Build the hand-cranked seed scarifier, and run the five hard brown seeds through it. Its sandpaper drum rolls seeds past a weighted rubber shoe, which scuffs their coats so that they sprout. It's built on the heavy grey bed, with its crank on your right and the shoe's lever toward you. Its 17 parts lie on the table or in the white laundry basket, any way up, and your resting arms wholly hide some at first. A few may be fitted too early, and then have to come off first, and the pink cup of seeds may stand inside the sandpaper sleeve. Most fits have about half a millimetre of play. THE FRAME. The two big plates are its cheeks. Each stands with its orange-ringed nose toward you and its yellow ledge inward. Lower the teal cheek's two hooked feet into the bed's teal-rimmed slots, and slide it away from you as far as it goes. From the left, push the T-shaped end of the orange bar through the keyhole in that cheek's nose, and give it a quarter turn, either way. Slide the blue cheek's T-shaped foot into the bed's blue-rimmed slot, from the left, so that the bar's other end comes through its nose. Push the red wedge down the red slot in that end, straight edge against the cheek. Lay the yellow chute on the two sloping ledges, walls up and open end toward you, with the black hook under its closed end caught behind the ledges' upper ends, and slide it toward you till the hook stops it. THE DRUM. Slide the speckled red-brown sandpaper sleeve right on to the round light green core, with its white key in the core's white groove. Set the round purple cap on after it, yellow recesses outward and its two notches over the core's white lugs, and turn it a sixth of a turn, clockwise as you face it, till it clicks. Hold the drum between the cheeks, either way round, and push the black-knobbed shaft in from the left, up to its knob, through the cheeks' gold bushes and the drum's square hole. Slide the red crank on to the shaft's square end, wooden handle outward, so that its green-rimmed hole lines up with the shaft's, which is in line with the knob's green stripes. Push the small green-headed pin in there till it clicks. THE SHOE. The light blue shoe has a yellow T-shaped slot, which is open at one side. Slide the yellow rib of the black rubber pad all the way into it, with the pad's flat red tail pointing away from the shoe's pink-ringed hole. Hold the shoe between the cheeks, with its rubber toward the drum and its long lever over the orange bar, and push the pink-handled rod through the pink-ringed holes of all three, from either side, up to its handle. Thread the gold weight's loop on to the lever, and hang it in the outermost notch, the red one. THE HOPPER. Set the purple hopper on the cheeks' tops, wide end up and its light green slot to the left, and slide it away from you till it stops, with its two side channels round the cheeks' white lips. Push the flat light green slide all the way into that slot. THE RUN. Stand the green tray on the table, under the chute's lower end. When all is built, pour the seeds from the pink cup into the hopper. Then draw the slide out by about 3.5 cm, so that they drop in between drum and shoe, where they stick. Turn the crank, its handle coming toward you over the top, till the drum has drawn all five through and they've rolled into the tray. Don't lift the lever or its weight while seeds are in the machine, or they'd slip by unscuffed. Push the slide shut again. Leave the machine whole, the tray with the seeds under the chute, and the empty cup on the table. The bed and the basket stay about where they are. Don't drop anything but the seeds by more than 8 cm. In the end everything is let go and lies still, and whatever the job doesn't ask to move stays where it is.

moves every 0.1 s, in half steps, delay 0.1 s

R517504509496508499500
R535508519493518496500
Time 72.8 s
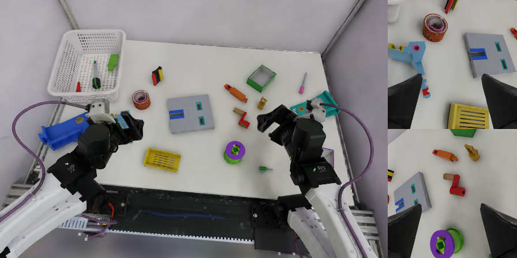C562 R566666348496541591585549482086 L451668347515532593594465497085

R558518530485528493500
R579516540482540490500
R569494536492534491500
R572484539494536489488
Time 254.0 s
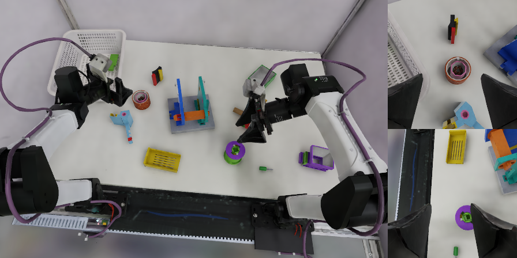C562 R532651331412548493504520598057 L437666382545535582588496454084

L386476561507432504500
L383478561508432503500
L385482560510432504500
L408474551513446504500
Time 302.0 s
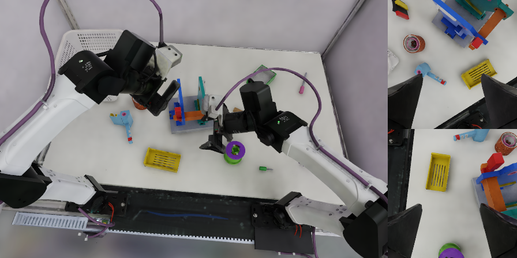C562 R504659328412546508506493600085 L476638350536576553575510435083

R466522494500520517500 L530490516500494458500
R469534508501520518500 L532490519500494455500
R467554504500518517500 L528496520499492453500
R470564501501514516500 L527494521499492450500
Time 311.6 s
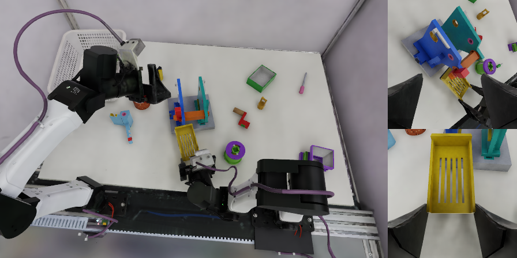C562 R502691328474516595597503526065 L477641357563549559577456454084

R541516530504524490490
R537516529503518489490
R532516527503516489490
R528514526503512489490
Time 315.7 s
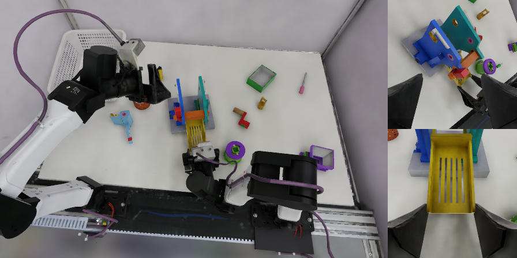C562 R507692336485516598599495516065 L477641357563549559577456454084

R487488515501500507490
R487488515501500507490
R487488515500500508490
R487486515501500510490
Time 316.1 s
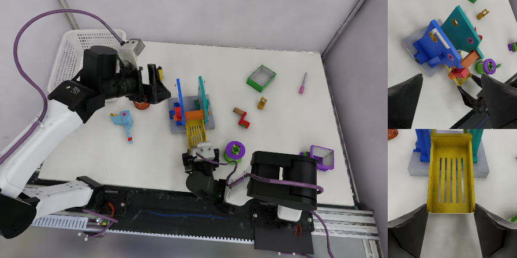C562 R507692336485516598599495516065 L477641357563549559577456454084

R487488515501500510490
R487488515501500510490
R487488515501500510490
R490490510500500508490
R490492504500500508490
R492494500500500506490
R494496494
R492494494500498508490
R489492494501498510490
R490492496500500508490
R490490496501500510490
R492490497500500508490
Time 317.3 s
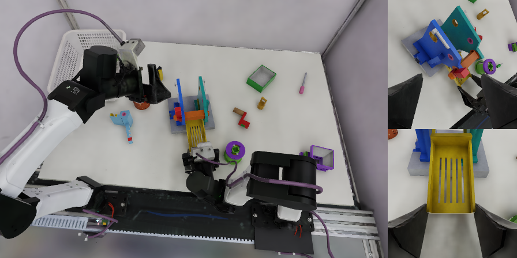C562 R508692336485516598599495516065 L477641357563549559577456454084

R492490497500500508490
R492492497500500508490
R492490497500500508490
R492490497501500507490
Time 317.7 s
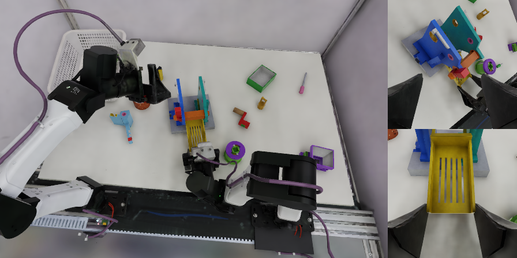C562 R507693336485516598599496516065 L477641357563549559577456454084

R493490499
R493490499
R494490500
R496490501
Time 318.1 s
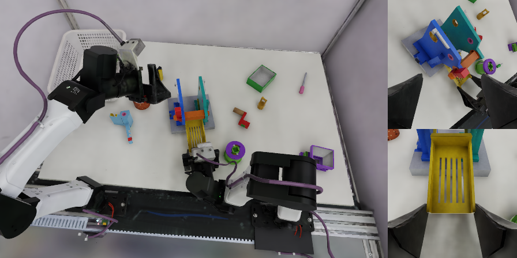C562 R507692335484516597599497517065 L477641357563549559577456454084

R496492501
R496492501
R497494500
R499496501
hold
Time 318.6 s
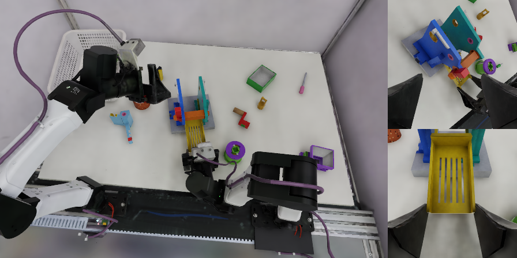C562 R506692335484515598599498517065 L477641357563549559577456454084

hold
hold
hold
hold
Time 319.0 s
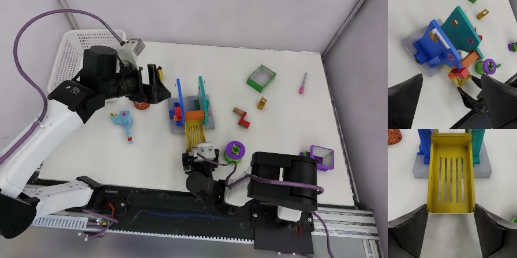C562 R506691336484515598599499516065 L477641357563549559577456454084

hold
R503502503
R503502506
R503500506
R501500507
R500500508
R501500510
R500500511
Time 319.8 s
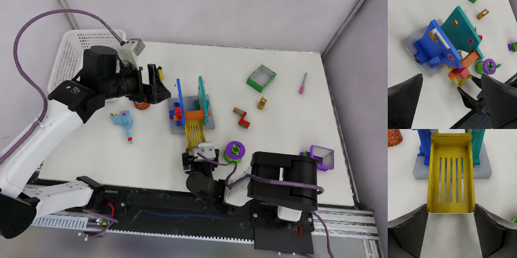C562 R506691336484514598599500516065 L477641357563549559577456454084

R498500513
R496500513
R497500514
R497502511
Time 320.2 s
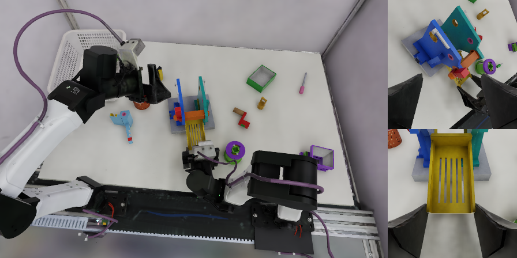C562 R506690337485514598599500515065 L477641357563549559577456454084

R498502510
R499504507
R500504506
R500504506
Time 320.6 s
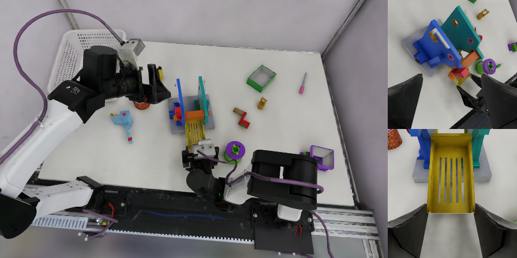C562 R506690337484514598599500516065 L477641357563549559577456454084

R500504506
R500504506
R500504503
hold
hold
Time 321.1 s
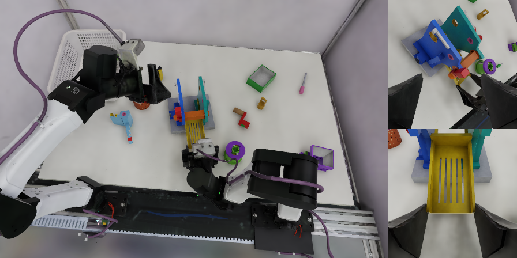C562 R506690338484515598599499516065 L477641357563549559577456454084

hold
R498498513
R498494524
R494490534
R493488538
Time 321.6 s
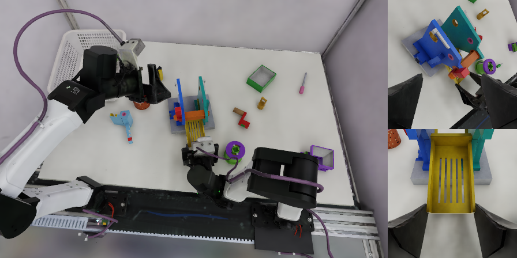C562 R506690341484515598599499517065 L477641357563549559577456454084

R493488538
R494490540
R494492540
R494492537
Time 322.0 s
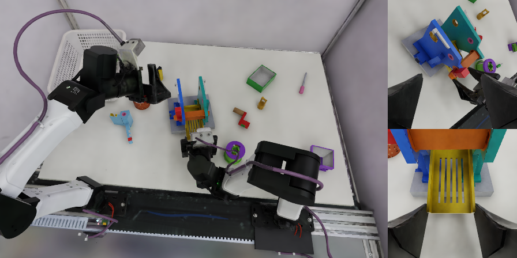C562 R505687347484515598599500516065 L477641357563549559577456454084

R497498525
R496500521
R497504520
R496504521
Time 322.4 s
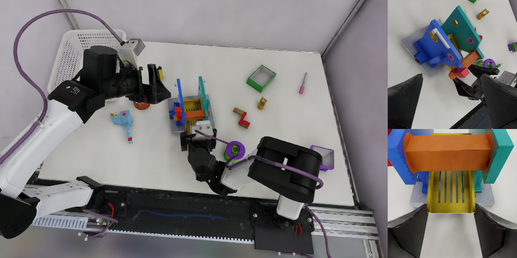C562 R504685352484514598599501516065 L477641357563549559577456454084

R497508517
R497510514497500494490
R498510513497500494490
R498510516497500494490
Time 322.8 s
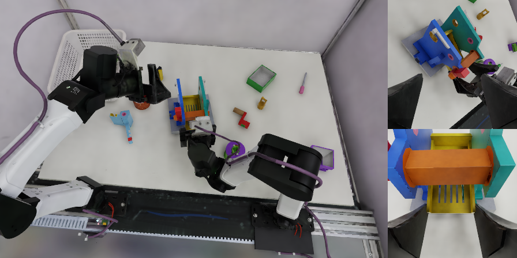C562 R503684354484514598599501516065 L477641357563549559577456454084

R498510516497500494490
R498512510497500494490
R500514506497500494490
R501514501497500494490
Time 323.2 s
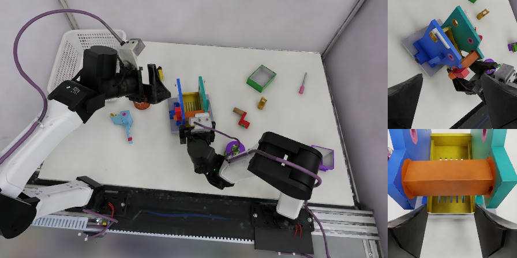C562 R503684356484514598599501516065 L477641357563549559577456454084

R500514500497498494490
R500514500497500494490
R500514500
R500514500
R500508500
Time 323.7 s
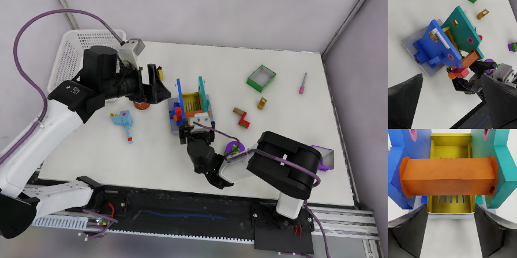C562 R503685356484515598599499516065 L477641357563549559577456454084

hold
hold
hold
R499504501
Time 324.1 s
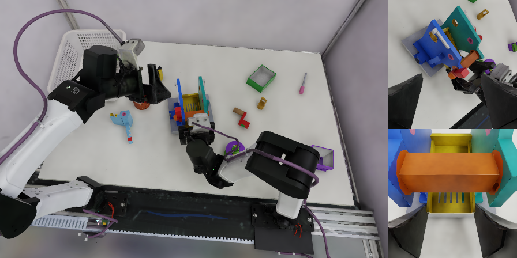C562 R503686356484515598599498516065 L477641357563549559577456454084

R500510503
R499514504
R499512504
R499506504
R500504503
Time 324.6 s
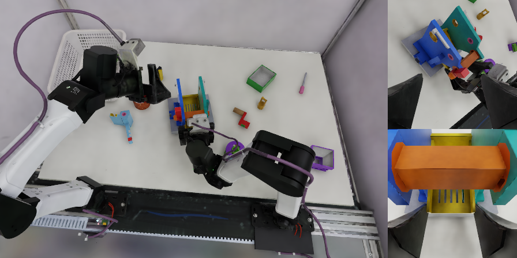C562 R503687357484515598599498516065 L477641357563549559577456454084

R501504496
R500506489500498500490
R502508484
R503508480
R503508480
R506508483
R504508484
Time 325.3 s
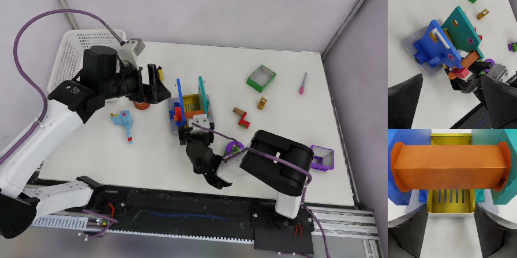C562 R503688357485515598599498516065 L477641357563549559577456454084

R504508484
R506508486500498500520
R504508484500498500520
R504506487500500500519
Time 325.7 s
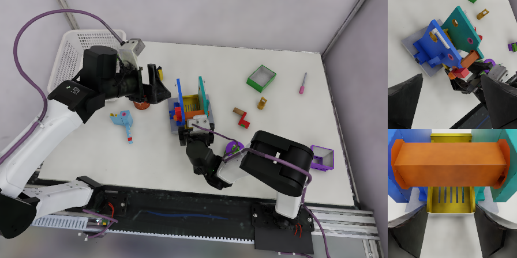C562 R503688356484515598599498517082 L477641357563549559577456454084

R503504494
R504502499
R504502501
R503504500
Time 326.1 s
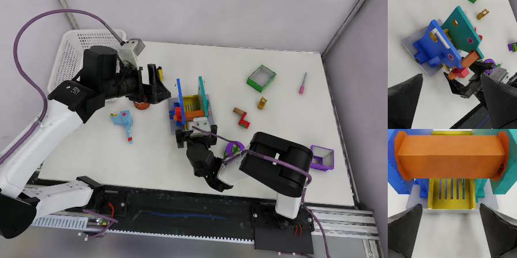C562 R503688355484515598599498516084 L477641357563549559577456454084

R503502489
R506500477
R506498466
R503492466
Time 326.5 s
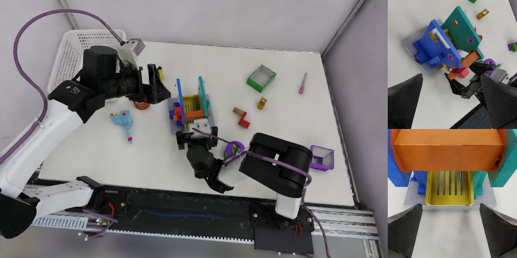C562 R504690352484516597599496517084 L477641357563549559577456454084

R503484472
R504480479501502507500
R506482486
R507486487
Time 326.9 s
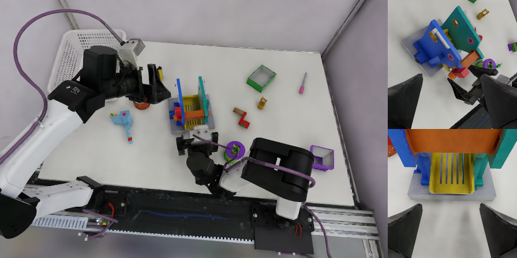C562 R504689348484515598599497517084 L477641357563549559577456454084

R504486484
R504488482
R502488482
R503488489
